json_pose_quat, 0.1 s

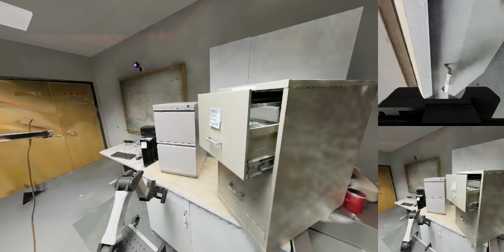R 483 238 -34, 81 20 -55, -55 -6 -83, 33. Camera -88 -501 730, 81 54 -23, 54 -84 -5
{"arm": {"position": [0.483, 0.238, -0.034], "rotation": [0.382, -0.672, 0.570, -0.278], "gripper": 0.033}}

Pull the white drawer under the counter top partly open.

{"arm": {"position": [0.484, 0.243, -0.052], "rotation": [0.382, -0.661, 0.588, -0.268]}}
